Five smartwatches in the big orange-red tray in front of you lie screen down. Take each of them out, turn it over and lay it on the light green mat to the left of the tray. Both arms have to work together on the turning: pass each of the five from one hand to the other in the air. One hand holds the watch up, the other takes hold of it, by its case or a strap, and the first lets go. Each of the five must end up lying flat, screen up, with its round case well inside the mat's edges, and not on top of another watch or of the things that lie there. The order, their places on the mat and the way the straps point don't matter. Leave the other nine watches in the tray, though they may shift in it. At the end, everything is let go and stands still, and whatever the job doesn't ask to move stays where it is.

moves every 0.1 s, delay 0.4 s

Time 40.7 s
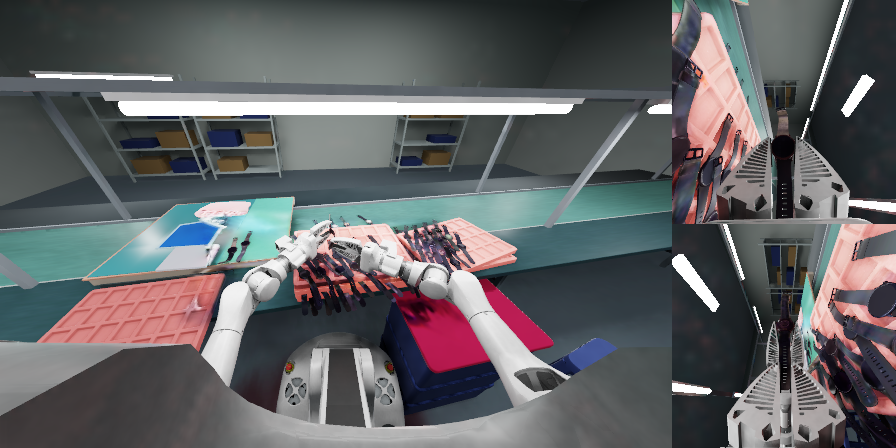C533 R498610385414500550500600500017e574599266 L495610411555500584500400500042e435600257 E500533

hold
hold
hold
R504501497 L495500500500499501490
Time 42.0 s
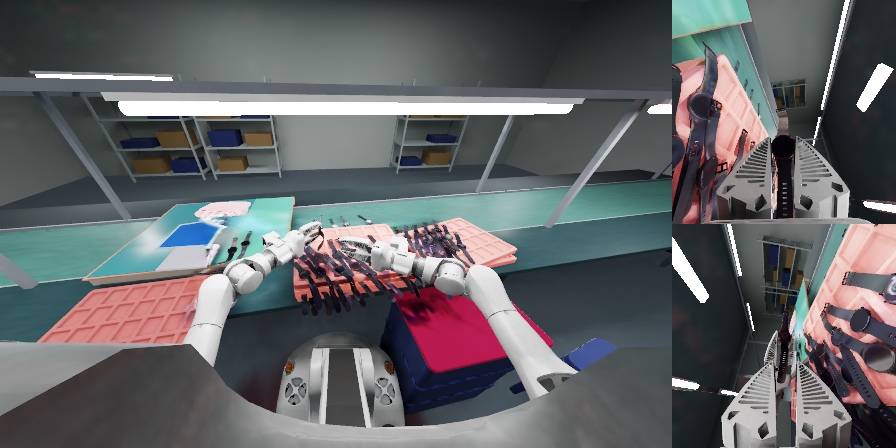C533 R510610382414514550519598506038e583597264 L479613412554516583520402505042e425596259 E500533

R534504503508497475500 L433503516495501527490e471470529
R535503504508497475500e534479504 L432504516495501528490e473467529
R534503504507498476500e534477503 L433502516495501527490
R536504505508498475500 L431503516495501527490
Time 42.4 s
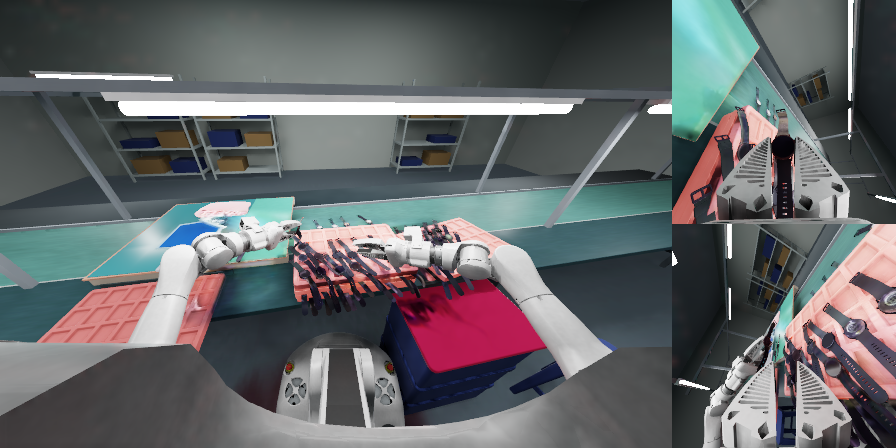C533 R523614383421537550550586515038e596592265 L454615417546539579554416510042e411587267 E500533

R534503504508497476500 L432503516495501527490
R533505502507497475500 L434503516496501526490
R532508501507498476500e522479501 L444508513496501524490
R531510502507497476500e522478498 L453515511496501522490
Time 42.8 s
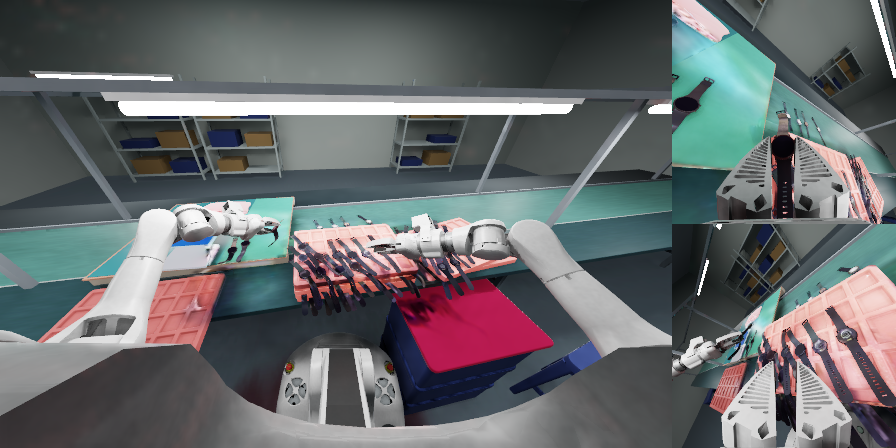C533 R538616385437556553575561524038e607584267 L428619423528560574581444515041e401574278 E500533

R531515503506498477500 L468524508497501519490
R527518504506498480500 L477530507498500517490
R519521502505498484500 L490532504499500513490
R513521500504499488500 L497529503499500509490
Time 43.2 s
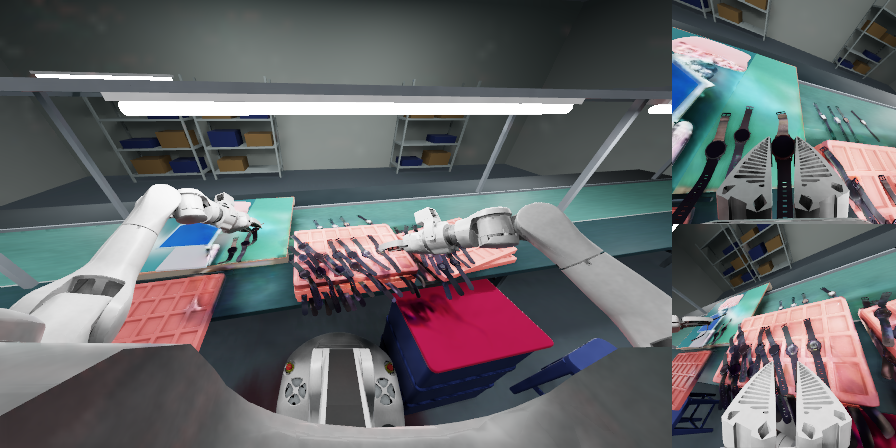C533 R551620386457570557590530532038e613578267 L407626427507572569596476515041e397563287 E500533

R508518499502499492500e505497494 L499523501499500506490
R505515498501499494500e505496496 L499515501499500505490
R504506501501500497500 L498506502
L498501501
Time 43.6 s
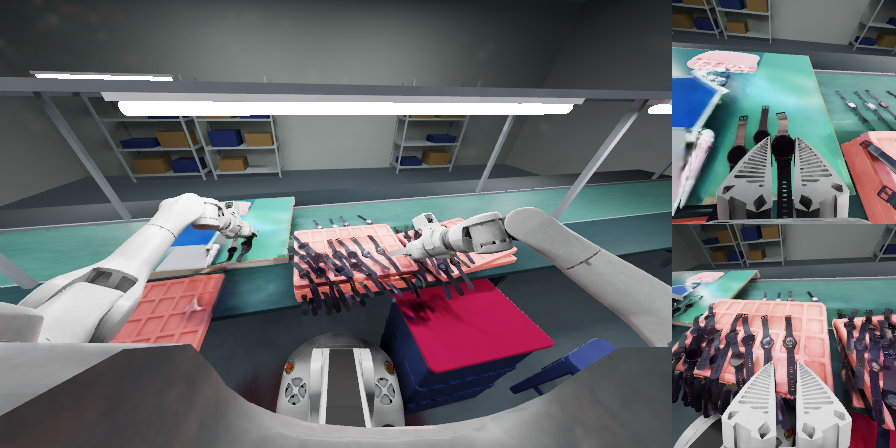C533 R560627388473574562594505534038e617575266 L402638429493574567599496515041e399561290 E500533

L497498501
L498499501
L498499501
L498499501
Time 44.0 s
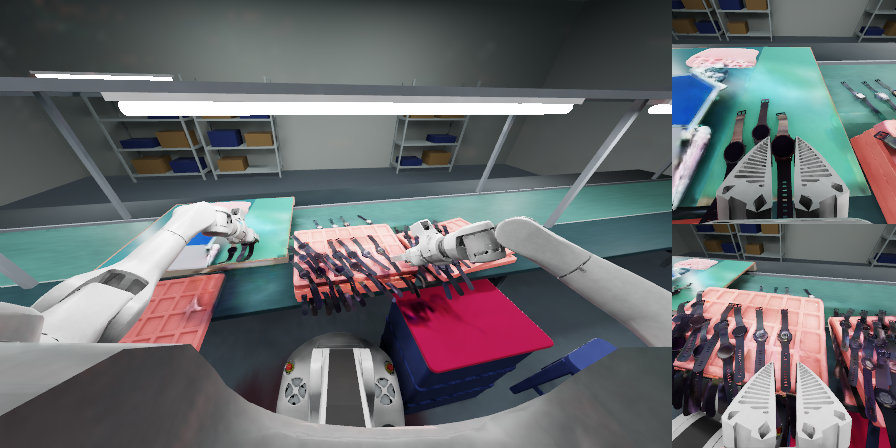C533 R561631388476574562594501535038e617575265 L402643429491575566599499515041e401562292 E500533

hold
hold
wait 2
R499507503 L500506500
R498513506 L500512500
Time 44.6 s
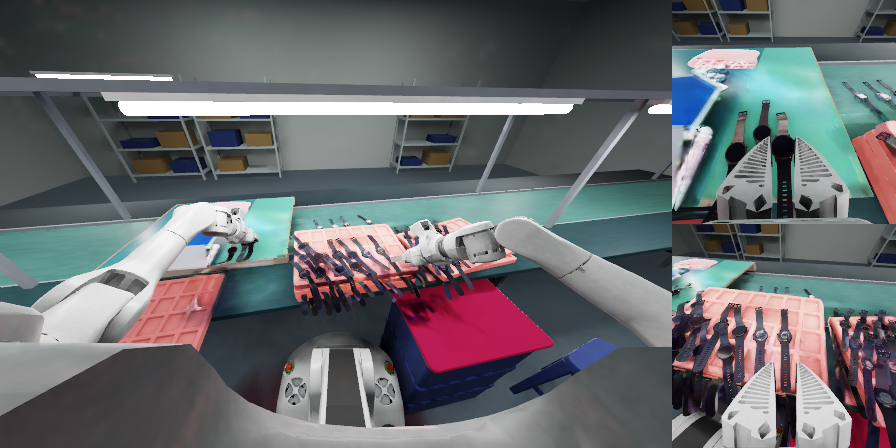C533 R562631388476574562594501535038e617575265 L401643429490574566599500515041e401563292 E500533

R498513507 L501515499
R498507505 L501509499
R498506504500499500500 L501508499
R499507504 L500508499
R499506505 L500509499
R499506504 L500507499
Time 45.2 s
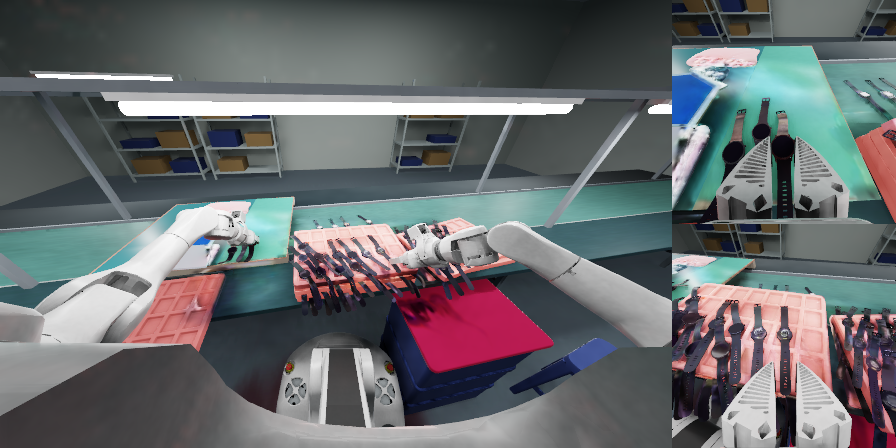C533 R561636389476574562594500535038e616576266 L401646429490574566599500515041e401563292 E500533

R499505503 L501506499
R499506503 L501507499
R498506503 L501508499
R499504503 L501506499
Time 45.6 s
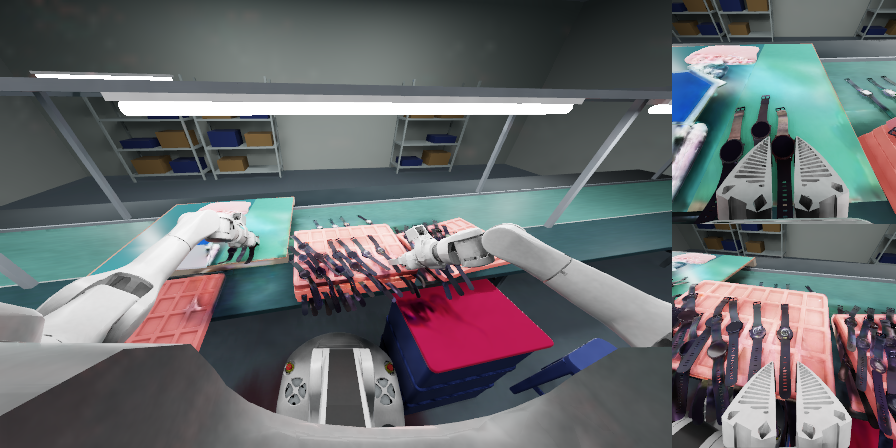C533 R561639391476575562593500536038e615577266 L401649429490574566599500515041e402564292 E500533

R499501502500500501470 L501503499500500499514
R500500501500500500470 L501501499500500499512
R500500500500500500486 L500501499500500499508
R500501500500500500492
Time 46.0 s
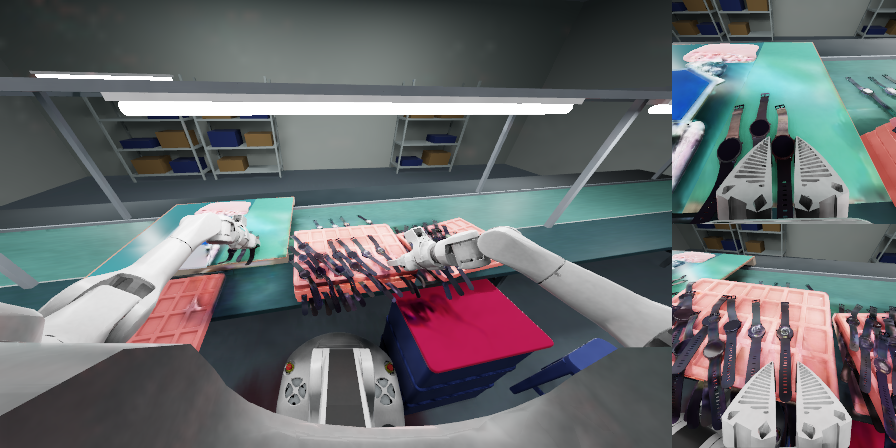C533 R560641392476575562593500536038e614578267 L401651429490574566599500515041e402564292 E500533

R500501500500500500492
R500501499500500500492
hold
hold
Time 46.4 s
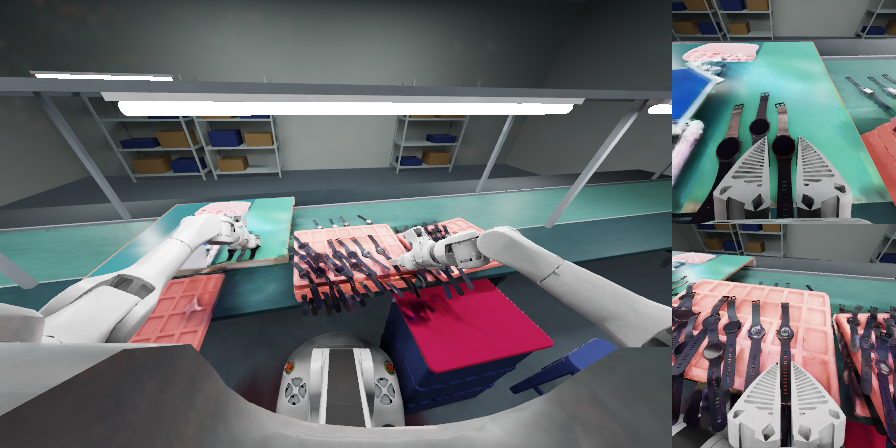C533 R560640392476574562593500536016e614578267 L401651429490574567599500515051e402564292 E500533

hold
hold
R500496500 L501496500
R500491500 L501492500
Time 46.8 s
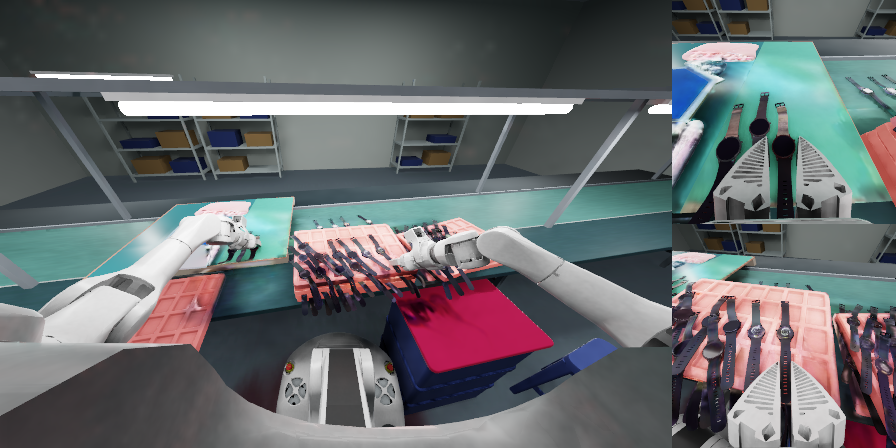C533 R560641392476574562593500536016e614578267 L401651429490574566599500515051e402564292 E500533

R499479500499500503490 L500482500501500497508
R499469501499500505490 L500474500501500494508
R498459501498500508490 L504465498501500491506
R495453499496500511490 L509458497502500487500
R490456500494501515490 L516460494503500483500
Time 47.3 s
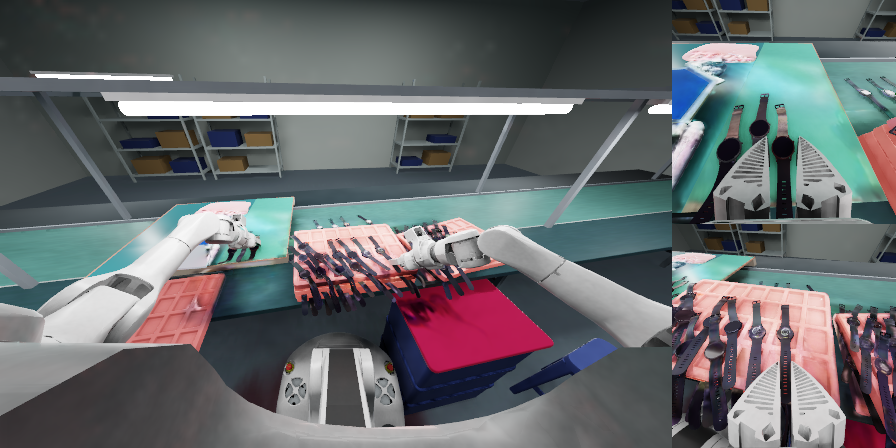C533 R559638392474575562593502536016e615577268 L401647429492574567599497515055e401563291 E500533

R485460501493501519490 L523466489503500481500
R476469501493501522490e502492510 L537476485503501479500
R471478500493501523490e500496507 L545485482503501477500
R468488501492501523490 L553494479503501476500
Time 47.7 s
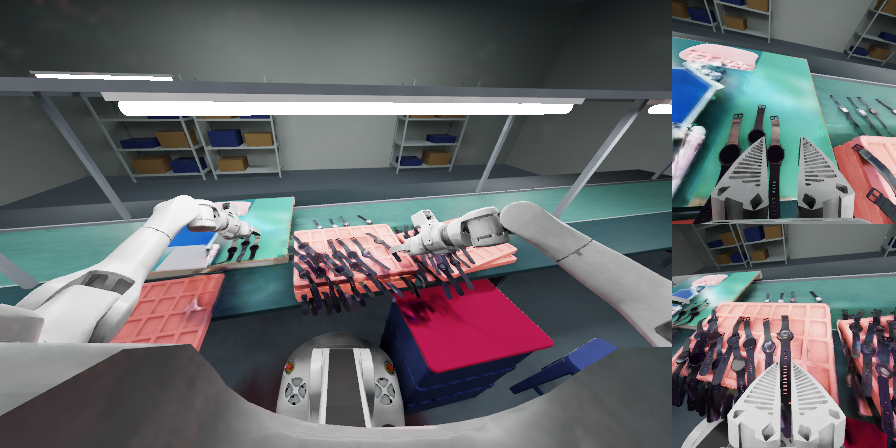C533 R556621391462573557592520535016e616573272 L405631429506571570596477516060e397562287 E500533

R462495500492501523490 L555498478503500477500
R457496499492501524490 L557499479503500476500
R457497498491501525490 L558497479503500476500
R457499497491501525490 L559495479504500475500
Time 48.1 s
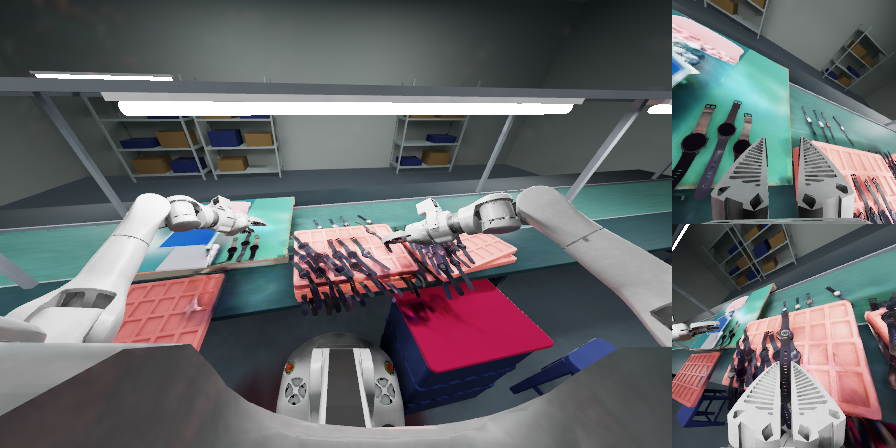C533 R545612390441563550580552530016e615573275 L421620423529560574583445513060e397569279 E500533

R457498498491501525490 L559495479504500475500
R457498497491501525490 L557495480503500475500
R458497498491501525490 L557492480504500475500
R459498498491501525490 L555492481504500476500
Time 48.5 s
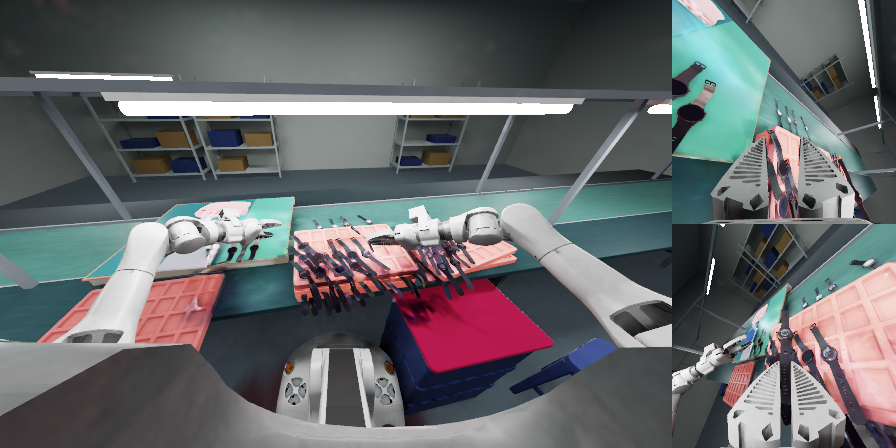C533 R528611390422545544558579521016e607580277 L443617416547542578558419509060e404581268 E500533

R460497498491501524490 L553492481504500476500
R467497499493501520490 L545493484503500480500
R472496500494500517490 L537495487502499483500
R481497502496500511490 L526496491501499488500
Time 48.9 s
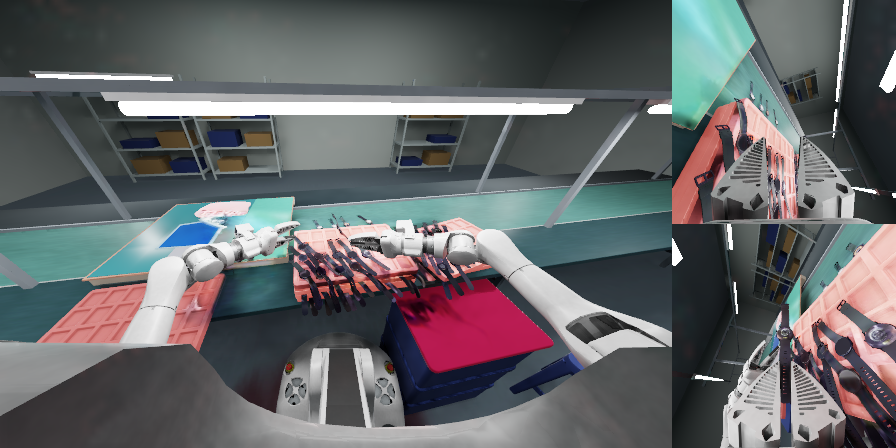C533 R511611388411521541527596510016e597587277 L465613408557519580527404504060e415592259 E500533

R486497501498500507490 L519499493501500492500
R492497499499500504490 L510499497501500496500
R497499500 L505502499
L502502500
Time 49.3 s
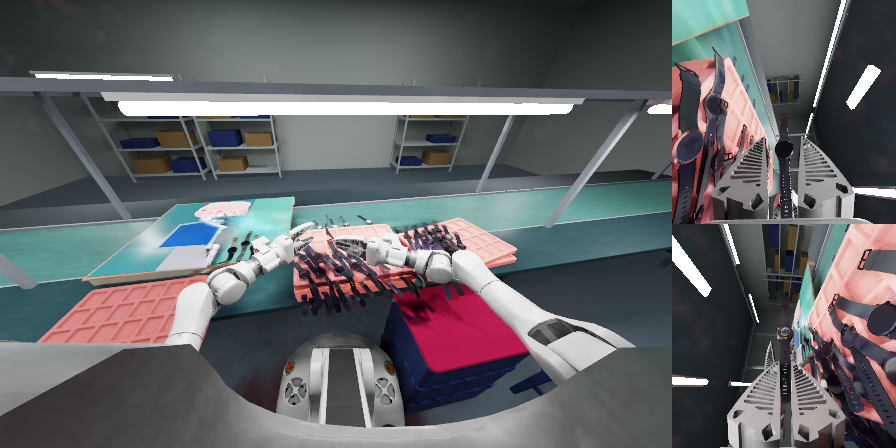C533 R500610388408503540503600501016e588591279 L480610403559502580503400500060e424597253 E500533

L502502499
L502502499
L502501499
hold
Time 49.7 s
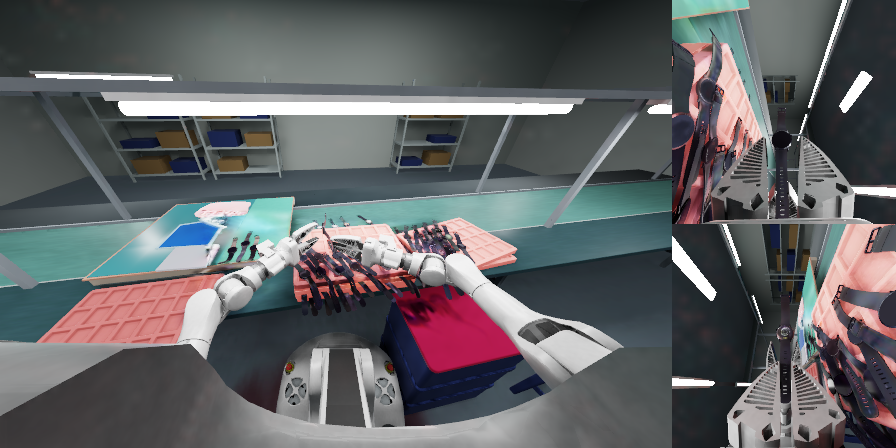C533 R498610388408500540500600500016e585591279 L482610403559499581499400499060e426598252 E500533

hold
hold
hold
hold
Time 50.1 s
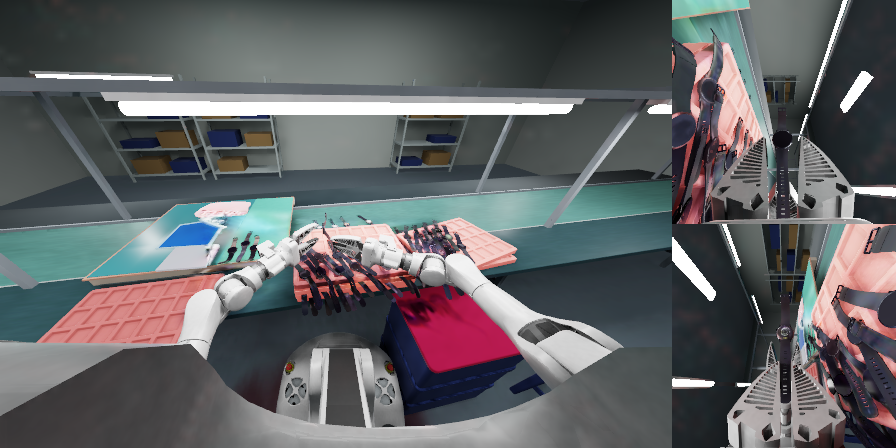C533 R498610388408500540500600500016e585591279 L483610402559499580499400499060e427598252 E500533

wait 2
L506501505
L510501510
L509500512
L504499508
L503498506
L504498507
L504498507
L503498507
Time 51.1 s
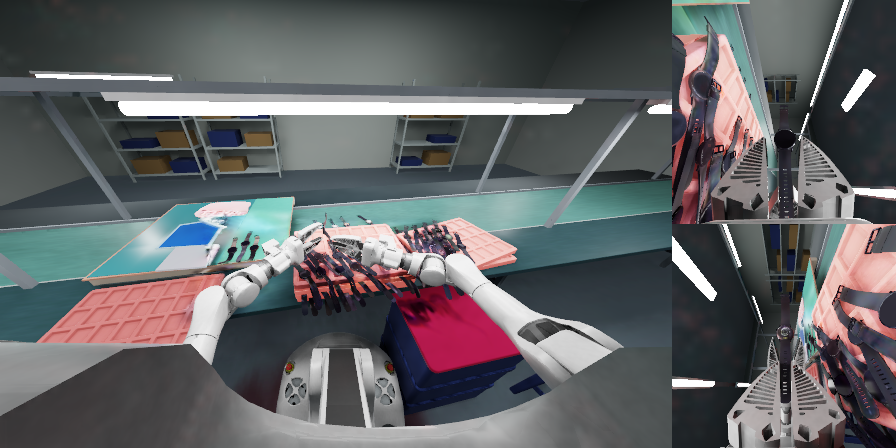C533 R498610388408500540500600500016e585591279 L487611405560500580500400500060e428598255 E500533

L503498507500500500500
L503498507
L502499506
L500500503500500500471
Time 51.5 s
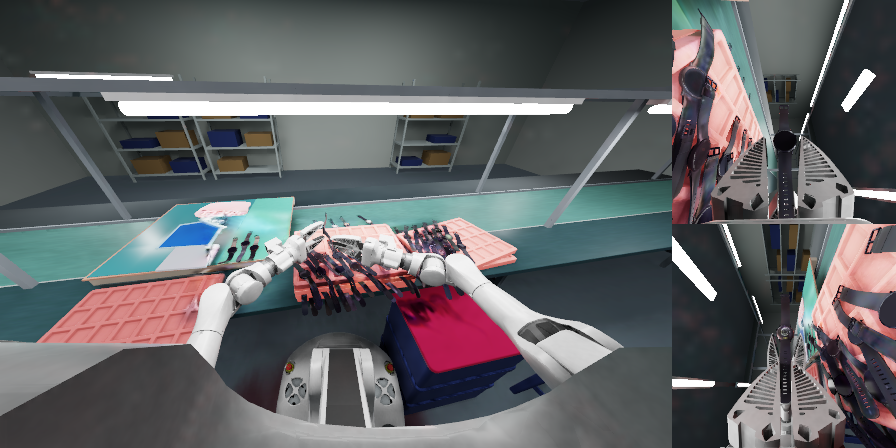C533 R498610388408500540500600500016e585591279 L488611407560500580500400500060e429598257 E500533

L499500501500500500471
L499500501500500500488
L499500501500500500490
L499500501500500500490
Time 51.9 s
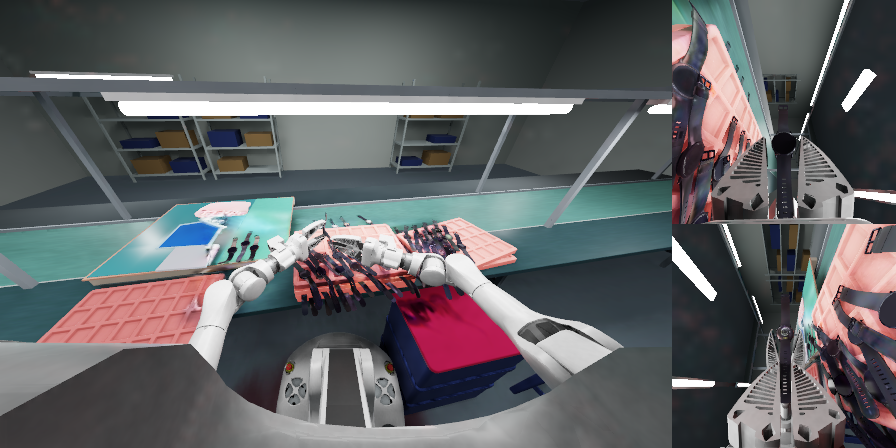C533 R498610388408500540500600500016e585591279 L490610409560500580500400500043e429598259 E500533

L499500500500500500490
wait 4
R500499499500500500524
R500499499500500500524
R500500499500500500517
R501502500
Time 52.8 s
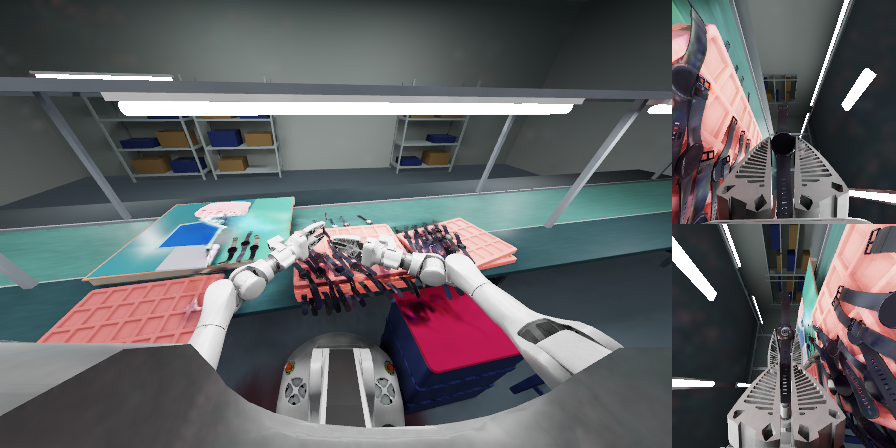C533 R498610388408500540500600500016e585591279 L490610409560500580500400500042e429598259 E500533

R501502500
hold
hold
R505501498501500498500 L497500499500500501490
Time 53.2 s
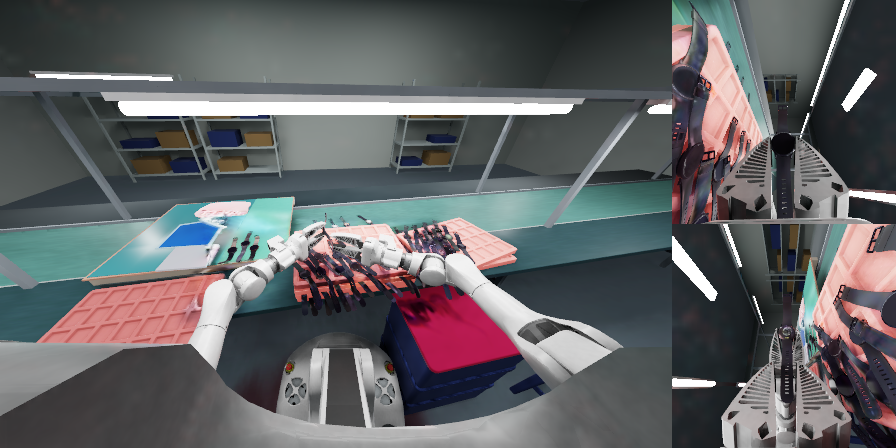C533 R497609388408499540499600500037e586591279 L489611409560500580500400500042e429598259 E500533

R509501496501500497500 L493500498500500502490
R514501498503499494500 L484500500499500506490
R516501499504499492500 L479500502498501510490
R519500504506499487500 L469500508498502515490
R520502506507498483500 L461500513497502519490
R519501513509498480500 L454500521496502523490
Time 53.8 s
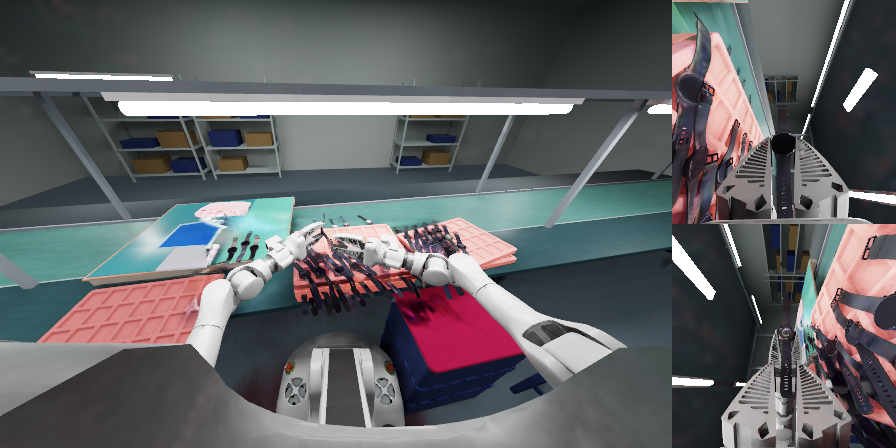C533 R500610387408503540504600502037e588591278 L486612410559503580504400501042e426597259 E500533

R517500519511497478500 L452499526496502525490
R515499523511497478500 L448499529496502526490
R512500523511497478500 L447501529496502527490
R511499523511497477500 L445501530496501527490
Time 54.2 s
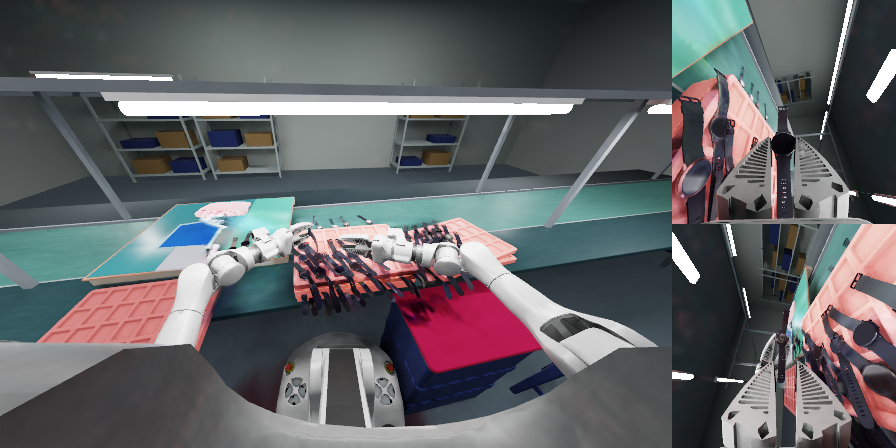C533 R508613390410520539526596511037e594587281 L470614414557524578530405507042e417591266 E500533

R511499523511497477500 L444500530496501526490
R511498523511497477500 L444500531496502526490
R511499523511497477500 L443498531496501527490
R511498524511497478500 L445496531496501526490
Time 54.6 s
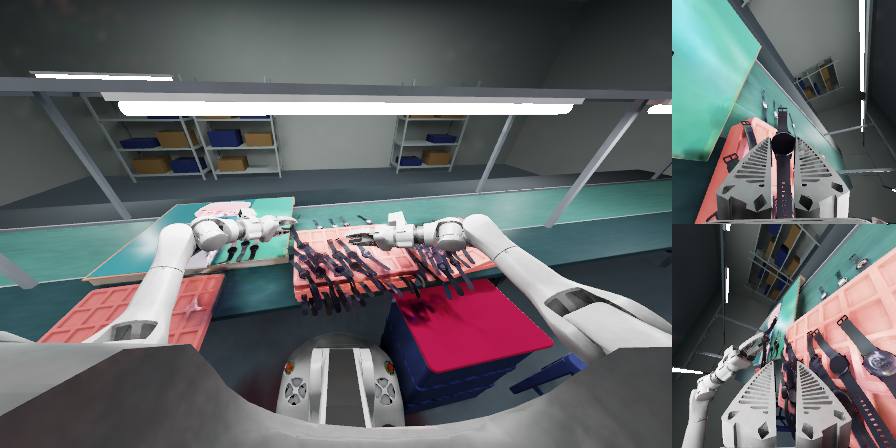C533 R514615399419542540554580525037e597581288 L449617426545548575563423512042e407578281 E500533

R511498524511497478500 L448497530496501525490
R509500523511497478500 L456503526497501523490
R508502522510497478500e497485516 L464509522497501521490
R507508520509497480500e497488513 L477521516498500517490
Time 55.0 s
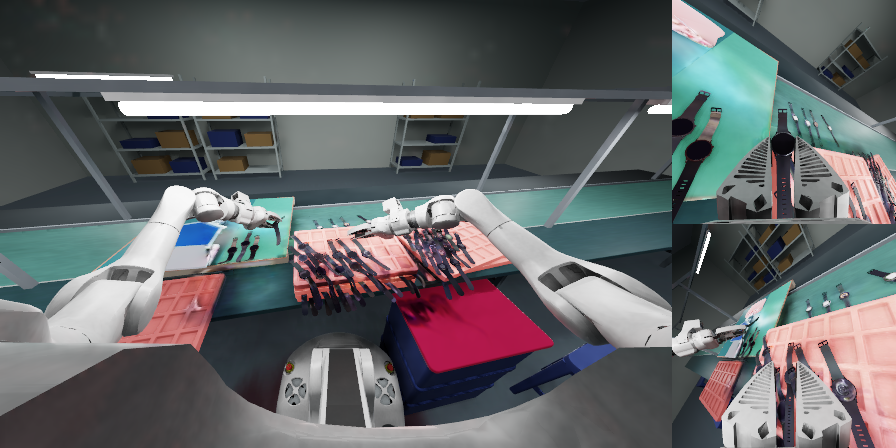C533 R519617408435561545576554537037e596575296 L428621437524568569587453515041e404561296 E500533

R510509523511498482500 L487527512498500515490
R506513517509498485500 L497532505498501512490
R501515511506498489500 L502528504499501509490
R499512509504499493500 L502522502499501506490
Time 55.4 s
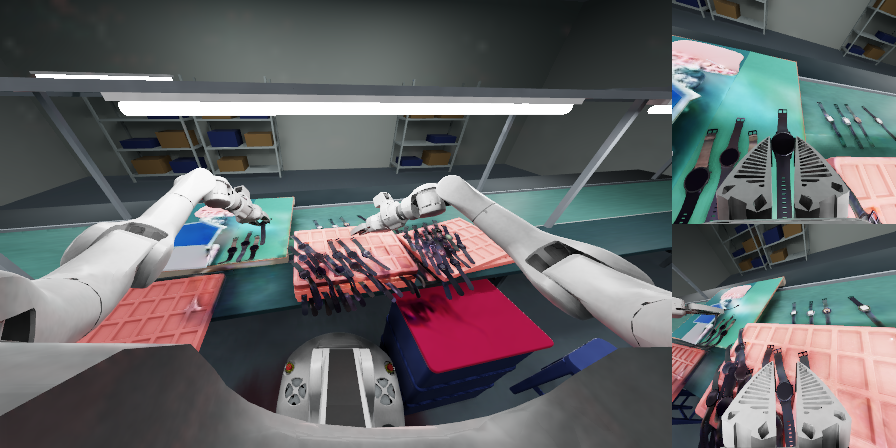C533 R524621416454572552586522545037e594571301 L412628445502576565597484516041e408549308 E500533

R500511506503499495500 L503516501499501504490
R500505504502500497500 L502506501
R499500502 L502502501
R499499501
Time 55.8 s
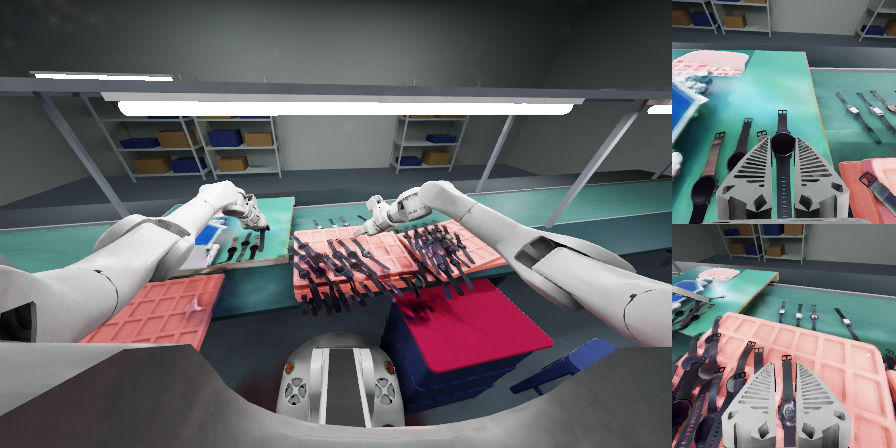C533 R527628421466574557587503548037e593570303 L411641446492577563599498515041e414548312 E500533

hold
hold
hold
hold
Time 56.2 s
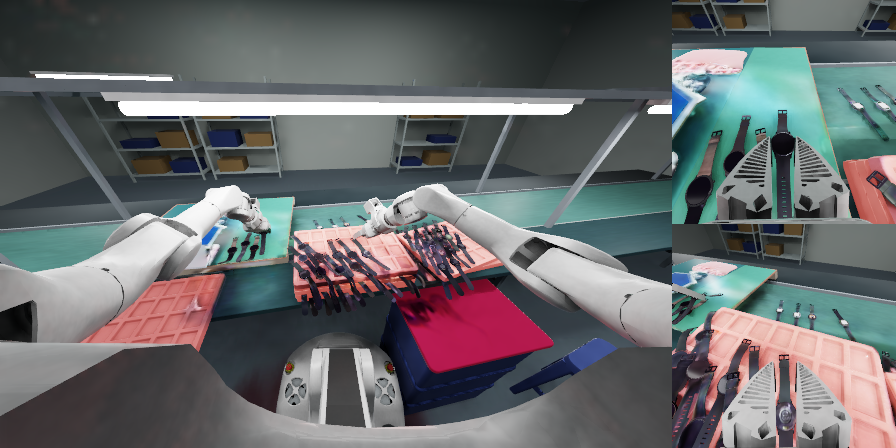C533 R527630422468574558587500549037e592571303 L411642446491577563599500515041e416548314 E500533

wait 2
R497508502500499500495 L501507499
R496514504500499500495 L501512499
R497513506 L500514499
R498507504 L500509499
R498506503 L500505500
R499507504 L500506500
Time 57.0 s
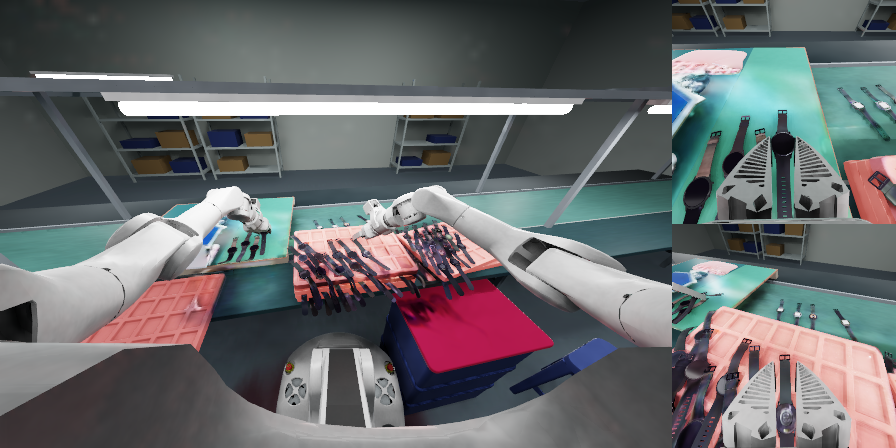C533 R526633422467574558587500549033e591571303 L411644446491577563599500515041e417548314 E500533

R499507503 L500507500
R499505503 L501505500
R499505503 L501504500
R499505503500499500500 L500505500
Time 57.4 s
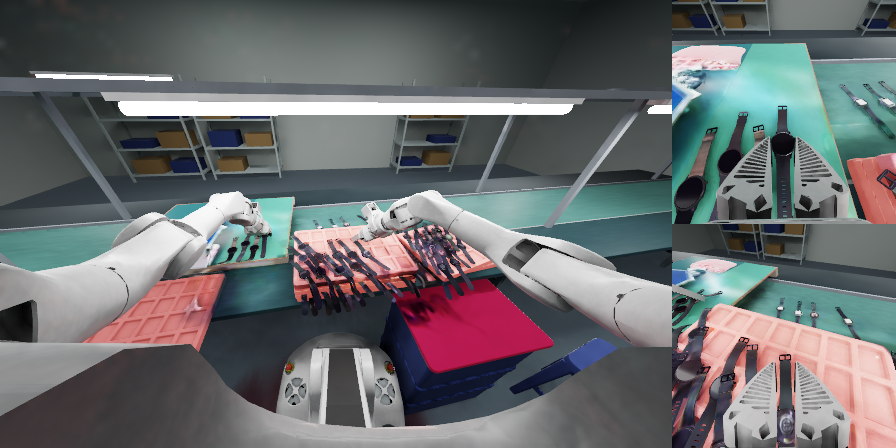C533 R525636424467574558587500549033e589572303 L411648446491577563599500515041e418548315 E500533

R499505503 L500506500
R500503502 L500503500
R500501501500500500475 L501500500500500500514
R501500501500500500475 L500500500500500500512
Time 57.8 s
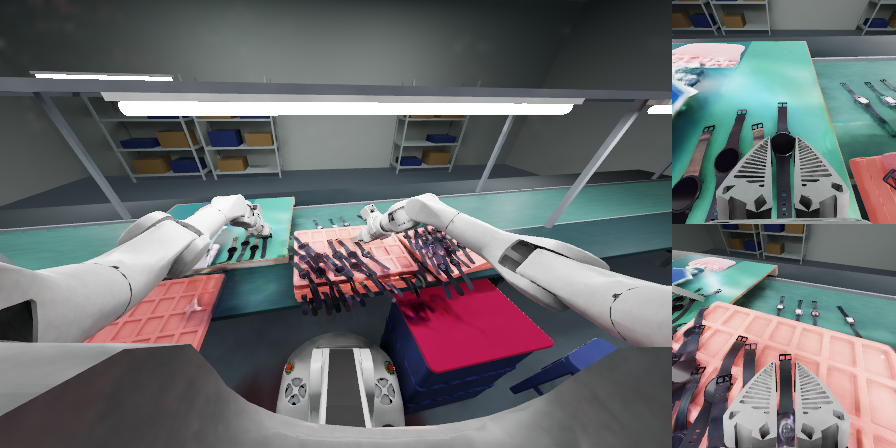C533 R524639425467574558587500550033e588572303 L411650446491577563599500515041e420548316 E500533

R501500501500500500491 L500500500500500500509
R501499501500500500492
R501499501500500500492
hold
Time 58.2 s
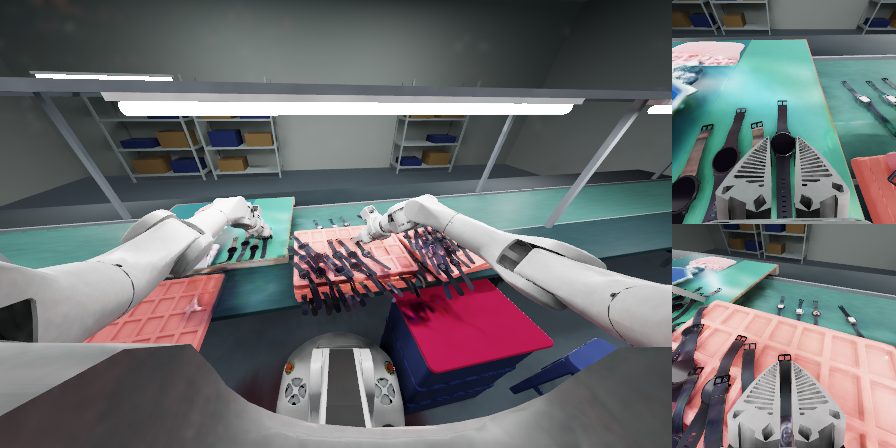C533 R524640425467574558587500550017e588572304 L411651446491577563599500515051e421547316 E500533

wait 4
R500496499 L500496500
R500491499 L500492500500500499500
R499479499499500503490 L499482499501499496507
R500470500498501505490 L499475498501499493507
R499459500497501509490 L501467494502499490506
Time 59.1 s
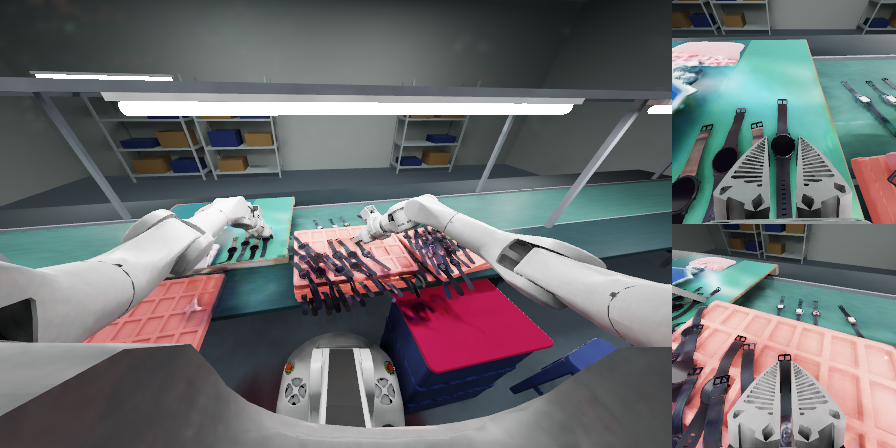C533 R524639425467574558587500550017e588571304 L411650446491577563599500514052e420548316 E500533

R497453499495502512490 L504461492503498487500
R493455497493503516490 L510464483503499483500
R489462496492503519490 L517468477503499480500
R484474493491503521490 L524479467504499479500
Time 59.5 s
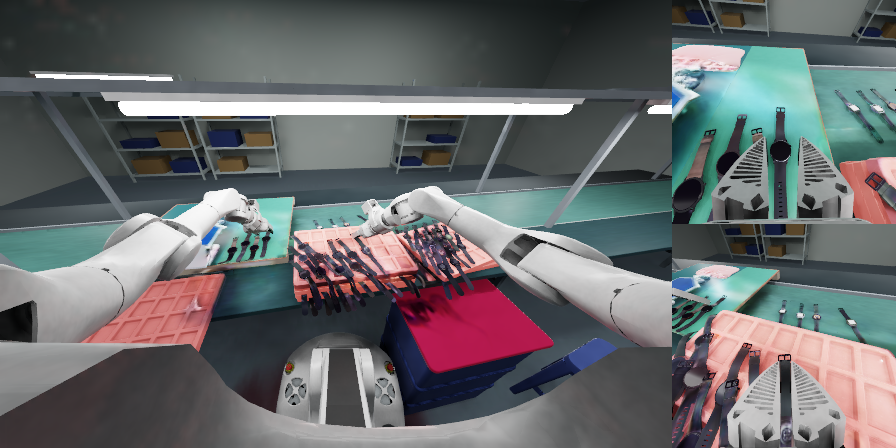C533 R523628425461573556587509549017e589569306 L413639447498576565598490515059e413549311 E500533

R480483492490503522490 L533488460504499478500
R475495489490503523490 L540500452503499477500
R472500490490504523490 L545503451503499477500
R470504489489504524490 L547505450503499477500
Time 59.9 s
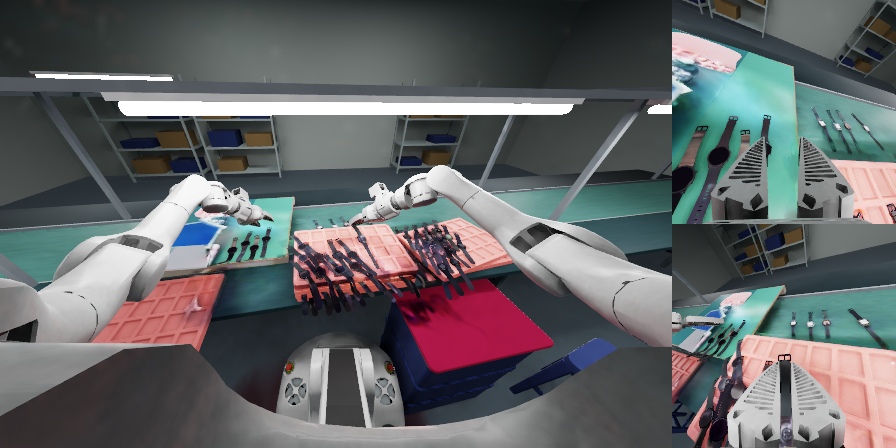C533 R518611424445566551583536543017e590566307 L420622441518568571590460516060e403558298 E500533

R469503489489503524490 L547503451504499476500
R471502490490503524490 L547501452504499475500
R471500490490504524490 L548499452504499475500
R471501490489504524490 L547497453505498475500
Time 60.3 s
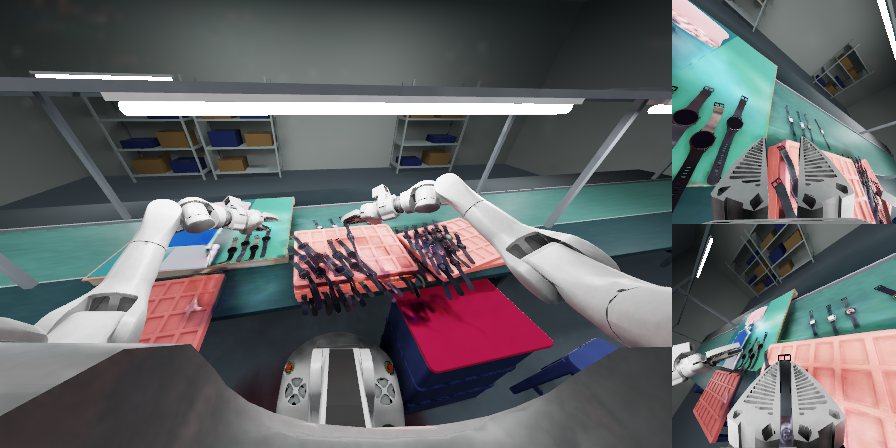C533 R507610420427551545567567533017e587570306 L436617424537553576572432513060e402575277 E500533

R470502490489504525490 L547495453505498474500e538530444
R471501491490504524490 L544495454504498475500e540524448
R472502491490504523490 L543494456504498476500
R477500493491503520490 L534494464504498479500
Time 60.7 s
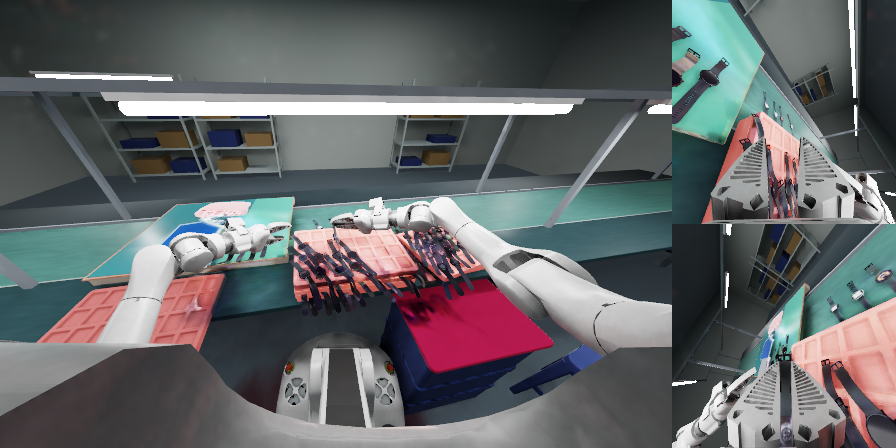C533 R495610416415531543542589519017e580576302 L455614406550532580544411508060e411589256 E500533

R481500494493503516490 L528497470503499483500
R486499496495502511490 L519498479502499489500
R491500496496501508490 L513499485501499492500
R496499499498501505490 L505499492500499496500
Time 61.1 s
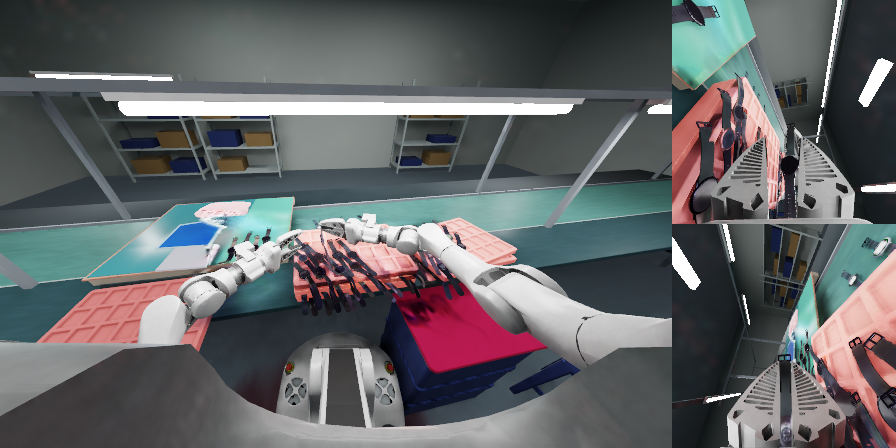C533 R484610413411508544512599505017e572581300 L471611390555508583512401502060e424597238 E500533

R498499499 L501501497
hold
hold
hold
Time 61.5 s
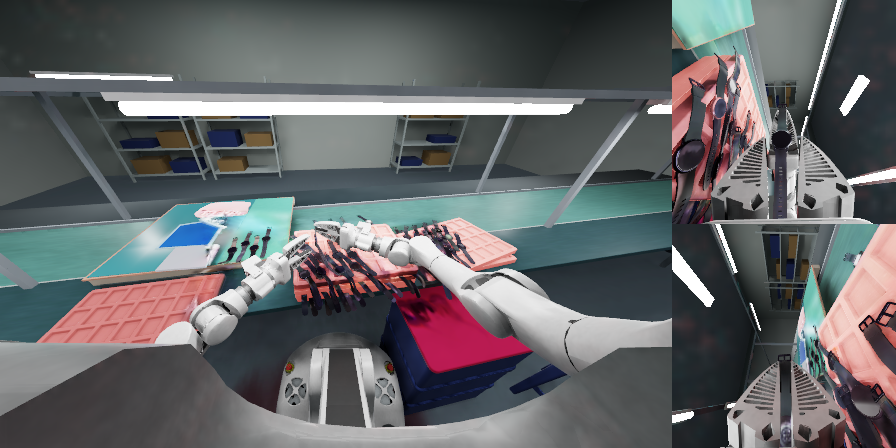C533 R480610412411500546501600500017e567582299 L477610384555500584500400500060e430598231 E500533

L504500505
L508501511
L508501513
L503501508
L503500506
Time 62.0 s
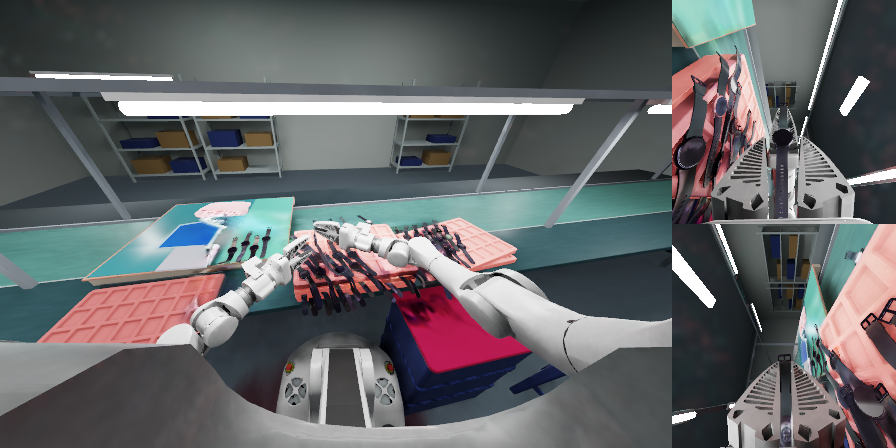C533 R480610412411500546500600500017e567582299 L478610384555500584500400500060e431598231 E500533

L504501507
L504501507
L503501506
L503502506
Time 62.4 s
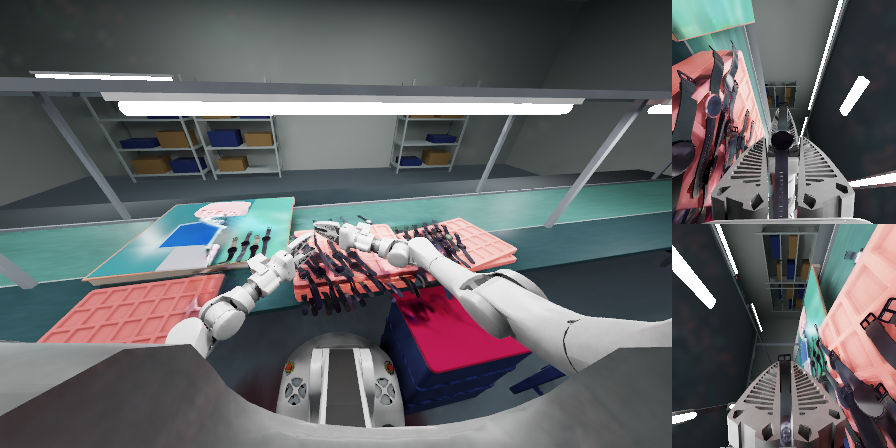C533 R480610412411500546500600500017e567582299 L480610388555500584500400500060e432599234 E500533

L504502506
L503501506
L501500503500500500471
L500501501500500500471
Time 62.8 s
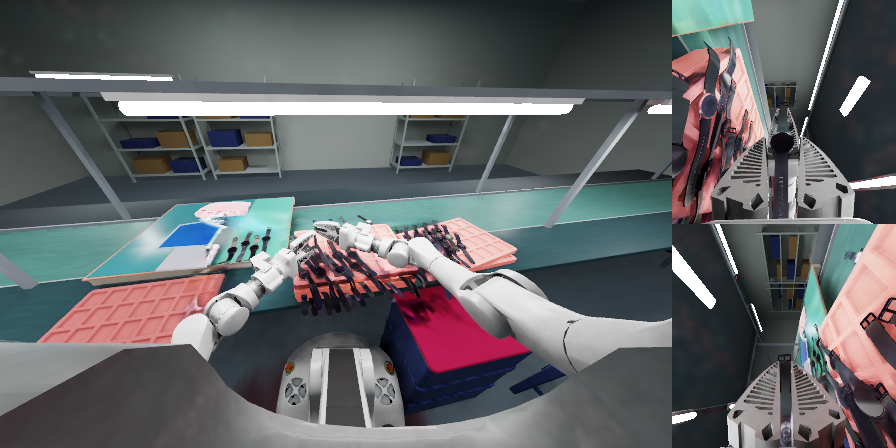C533 R480610412411500546500600500017e567582299 L482610390555500584500400500060e432600236 E500533

L500501501500500500487
L500500501500500500489
L500500500500500500489
L500500500500500500489
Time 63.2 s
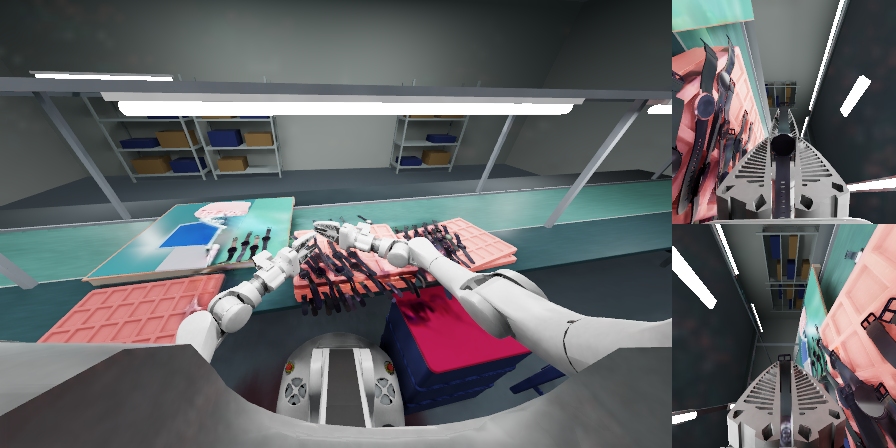C533 R480609412411500546500600500017e567582299 L483610391555500584500400500042e433600237 E500533

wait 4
R500500499500500500523
R500500499500500500523
R500499500500500500517
R500498501
R500498501
